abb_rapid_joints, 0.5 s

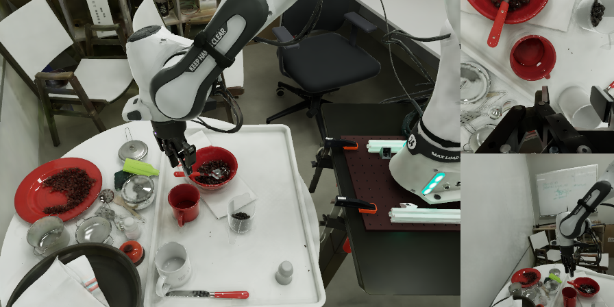R joints 3 34 -5 -109 15 135 -59, 596 15 233, -11 15 -98, -73 66 18, 47. Camera 458 556 889, 2 -67 -74, -100 -3 0
MoveAbsJ [3.4,34.2,-4.6,-109.0,15.2,135.1,-59.2], vmax, fine, tool0;
g_MoveTo 47.0;

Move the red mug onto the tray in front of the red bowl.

MoveAbsJ [-0.6,53.2,-4.3,-85.3,11.5,127.4,-68.2], vmax, fine, tool0;
g_MoveTo 44.1;
